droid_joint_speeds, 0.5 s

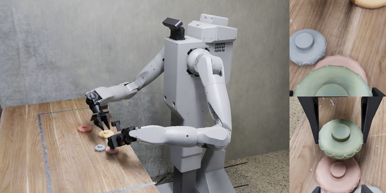R joints -41 -21 46 84 -8 -25 73, 585 100 119, -16 80 -58, 98 19 0, 34. L joints 15 44 -20 -96 15 21 66, 568 194 70, 18 -80 -57, -98 -22 0, 65. Torso joints -275. Base. Camera 1016 1689 903, -36 -87 -34, -92 39 0

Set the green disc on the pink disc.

[0.00, -0.07, -0.03, 0.01, -0.02, 0.03, 0.05, 0.61, 0.00, -0.01, -0.01, 0.01, -0.01, -0.01, -0.01, 0.73, 0.000, 0.000, 0.000, 0.000]
